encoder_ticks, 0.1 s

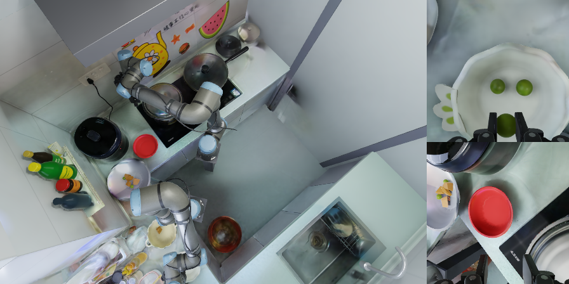R joints -103 -98 -81 -103 117 -23, 483 -332 349, -6 47 -88, 11 -87 -47, 40. L joints 28 -78 -135 -56 90 132, -43 577 114, 1 0 -100, -24 -97 -1, 21. Camera -124 130 1582, 6 -26 -96, -97 -24 0
878,938,1122,873,3375,1784,40,2366,1162,511,1416,3071,3545,21

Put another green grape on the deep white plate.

878,938,1122,873,3375,1784,40,2372,1155,513,1421,3077,3540,21
